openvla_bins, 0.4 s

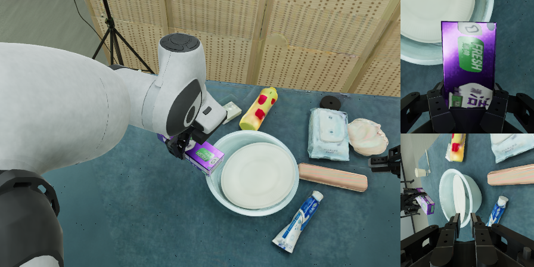R 398 70 678, -73 14 67, 61 58 54, 17. L -26 32 793, 3 58 82, -63 64 -43, 58. Camera 847, 0 -54 -84

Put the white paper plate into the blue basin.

128 127 128 128 128 128 52 198 139 118 126 130 128 54
